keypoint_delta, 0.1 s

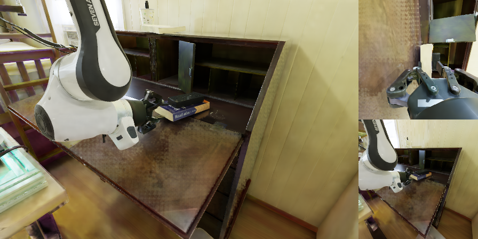R -48 264 540, 57 29 77, 23 -95 19, 45. Camera 289, 1 48 88, 100 -2 0

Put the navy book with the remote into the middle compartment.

R508497509517473504504478494
